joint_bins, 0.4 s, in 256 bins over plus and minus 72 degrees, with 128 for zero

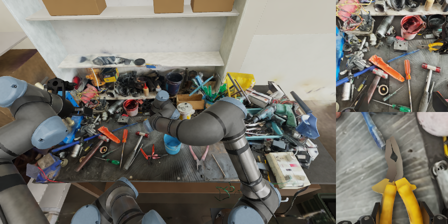R joints -50 -134 -85 -33 103 -43, 642 135 17, 9 37 -93, 99 -10 6, 57. L joints -43 -53 -111 -86 70 41, 370 370 421, 47 1 -88, 2 -100 0, 87. Camera -42 -29 923, 65 2 -76, 1 -100 -2

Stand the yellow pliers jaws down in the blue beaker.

128 137 129 118 128 128 49 128 128 128 128 128 128 255
